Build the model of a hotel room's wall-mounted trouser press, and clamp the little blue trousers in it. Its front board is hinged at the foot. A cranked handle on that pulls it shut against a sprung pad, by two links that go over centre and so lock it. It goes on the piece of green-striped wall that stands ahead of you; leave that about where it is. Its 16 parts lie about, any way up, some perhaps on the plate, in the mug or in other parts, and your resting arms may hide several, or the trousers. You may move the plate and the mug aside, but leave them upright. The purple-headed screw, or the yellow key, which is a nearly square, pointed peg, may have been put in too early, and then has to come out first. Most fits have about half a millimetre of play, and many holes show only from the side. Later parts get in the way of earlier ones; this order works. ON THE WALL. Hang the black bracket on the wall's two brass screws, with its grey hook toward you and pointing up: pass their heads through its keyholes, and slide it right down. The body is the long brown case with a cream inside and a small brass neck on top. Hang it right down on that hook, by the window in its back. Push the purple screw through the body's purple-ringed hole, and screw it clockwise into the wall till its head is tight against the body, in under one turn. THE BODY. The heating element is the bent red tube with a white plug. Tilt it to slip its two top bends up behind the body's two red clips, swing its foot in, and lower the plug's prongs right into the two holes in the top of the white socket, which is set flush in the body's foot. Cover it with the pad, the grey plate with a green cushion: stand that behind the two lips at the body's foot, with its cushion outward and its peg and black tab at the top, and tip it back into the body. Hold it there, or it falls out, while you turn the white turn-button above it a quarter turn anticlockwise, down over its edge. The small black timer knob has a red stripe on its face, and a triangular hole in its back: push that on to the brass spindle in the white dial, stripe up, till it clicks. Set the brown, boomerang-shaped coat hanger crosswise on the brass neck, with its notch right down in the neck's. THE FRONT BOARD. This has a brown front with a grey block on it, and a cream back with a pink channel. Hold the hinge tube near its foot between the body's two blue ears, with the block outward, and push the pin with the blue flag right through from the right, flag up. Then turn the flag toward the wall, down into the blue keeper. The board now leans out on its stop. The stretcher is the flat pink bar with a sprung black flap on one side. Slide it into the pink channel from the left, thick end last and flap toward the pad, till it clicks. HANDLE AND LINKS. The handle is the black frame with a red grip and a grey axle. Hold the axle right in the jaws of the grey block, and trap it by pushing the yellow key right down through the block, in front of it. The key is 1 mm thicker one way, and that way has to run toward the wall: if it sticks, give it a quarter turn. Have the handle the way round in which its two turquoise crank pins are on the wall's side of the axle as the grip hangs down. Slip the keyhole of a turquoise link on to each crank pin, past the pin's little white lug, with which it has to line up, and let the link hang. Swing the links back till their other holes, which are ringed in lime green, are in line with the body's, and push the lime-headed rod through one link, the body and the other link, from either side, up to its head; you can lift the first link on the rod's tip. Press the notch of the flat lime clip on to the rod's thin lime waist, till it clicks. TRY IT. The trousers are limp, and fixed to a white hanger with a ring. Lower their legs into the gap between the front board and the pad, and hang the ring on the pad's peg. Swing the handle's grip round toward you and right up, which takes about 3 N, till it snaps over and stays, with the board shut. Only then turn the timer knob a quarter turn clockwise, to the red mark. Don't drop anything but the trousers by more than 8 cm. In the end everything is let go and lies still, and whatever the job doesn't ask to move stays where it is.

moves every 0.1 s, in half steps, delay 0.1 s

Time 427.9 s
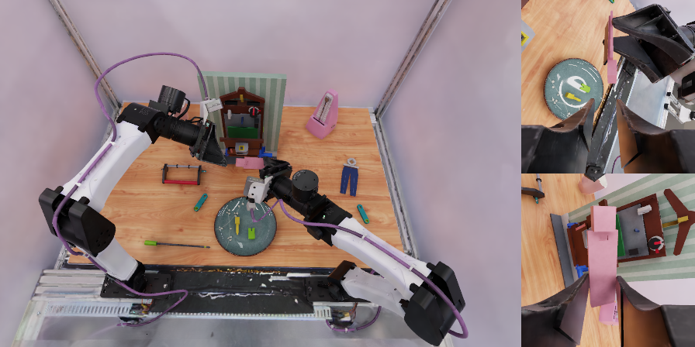C560 R504664354429520568521414547031 L481657350587549497534435432026

L505492490492502496500
L505492490492502496500
L505492490492502496500
L505490490494502496500
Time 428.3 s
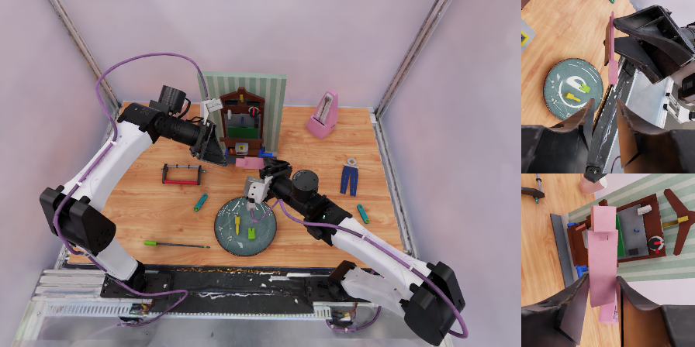C560 R504664354429520568521414547031 L481657350587549497535434433026

L503490490
L502492492
L500492494
L500494498
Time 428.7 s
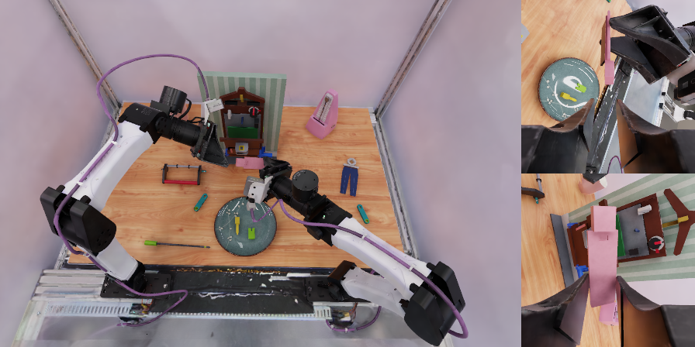C560 R504664354429520568521415547031 L482657349588548495534432435026

L500496500
hold
hold
hold
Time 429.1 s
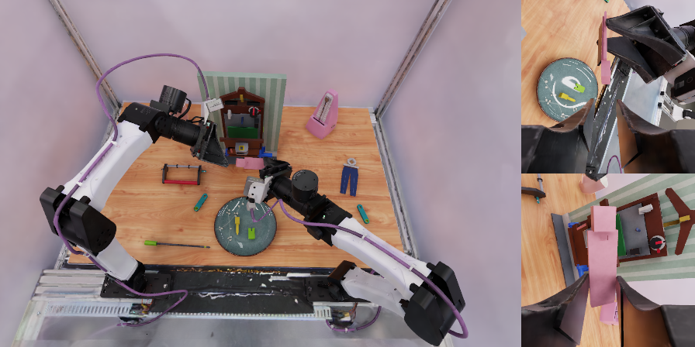C560 R504664354429520568521415548031 L482656349588547495533432434026

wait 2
L514508501
L524514503500502502500
L532520504
L533524510
L527524516
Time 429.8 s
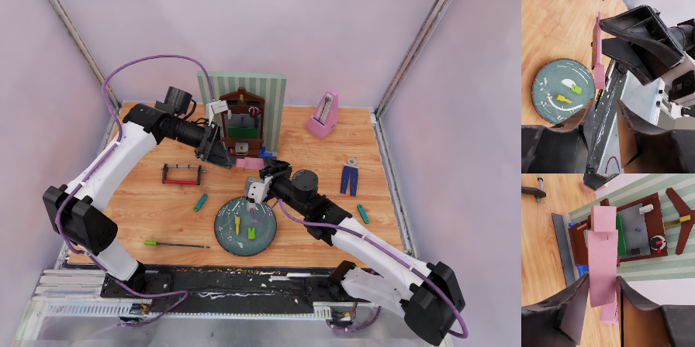C560 R504664354429521568521415548031 L485656347588547492531431434026

L521522517504496504500
L517524515504496504500
L517526515504496506500
L517528513502494506500
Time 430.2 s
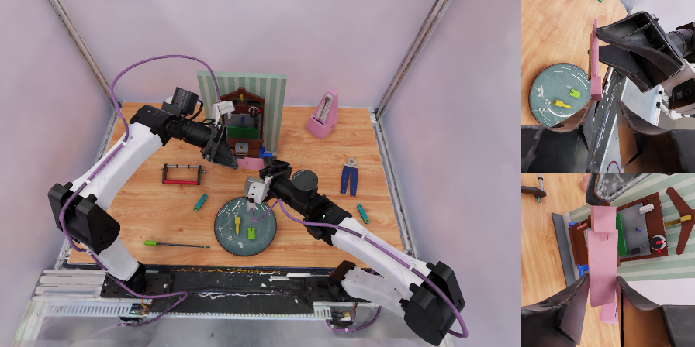C560 R504664354430521568521415548031 L488657348588546492530431434026

L517530513502496506500
R496494500 L515528511
R494492498 L513524509
R494490498 L513522509
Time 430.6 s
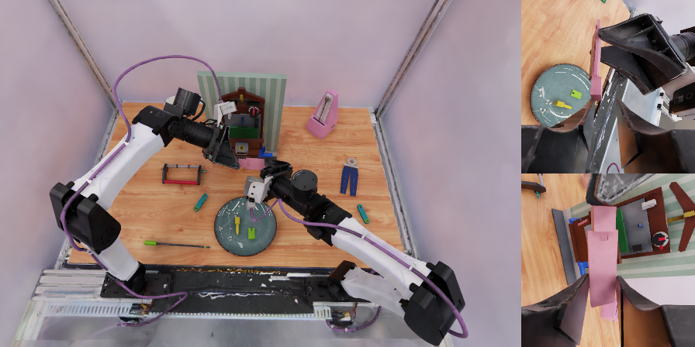C560 R505665354431522569521415548031 L489658348588548493532432434026

R494490498 L510522507
R494490498 L510520507
R494490498 L512520507
R494488498504496502490 L510520507
R494486498504496504490 L510516507
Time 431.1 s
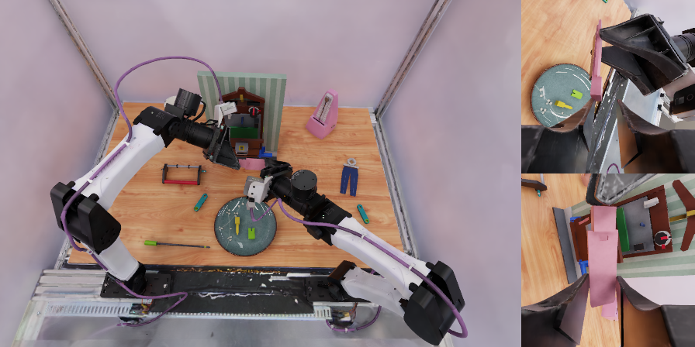C560 R506666354431523569520415549031 L490659349587548493533432435026

R492484496506496504490 L508512506
R492482496506494504490 L508512506
R490482497506494504490 L506512506
R490482497506494504490 L502508506
R490482497506494504490 L496506506
R490482497506494504490 L490504507
R490482497506494504490 L486502509
R490484497506494504490 L486500507
